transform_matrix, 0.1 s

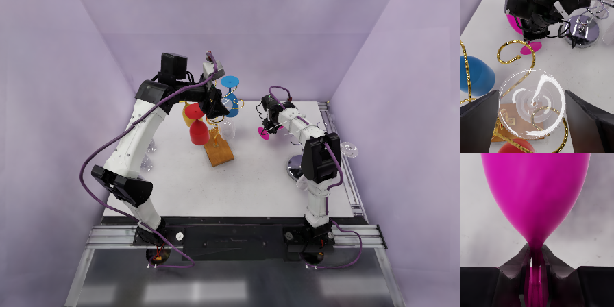R 485 -185 102, 49 -26 -83, -75 -62 -24, 12. L 375 37 381, 31 -87 -39, -94 -34 1, 70. Camera -110 11 858, 51 0 -86, 0 -100 0
right matrix: 0.451 -0.749 0.486 0.485 -0.740 -0.618 -0.265 -0.185 0.499 -0.240 -0.833 0.102; gripper: 0.012
left matrix: 0.141 -0.941 0.309 0.375 -0.363 -0.340 -0.868 0.037 0.921 0.010 -0.389 0.381; gripper: 0.070

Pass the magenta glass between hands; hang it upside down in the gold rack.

right matrix: 0.355 -0.738 0.574 0.475 -0.824 -0.537 -0.181 -0.209 0.442 -0.408 -0.799 0.155; gripper: 0.000
left matrix: 0.141 -0.938 0.317 0.366 -0.392 -0.347 -0.852 0.019 0.909 -0.004 -0.416 0.383; gripper: 0.058
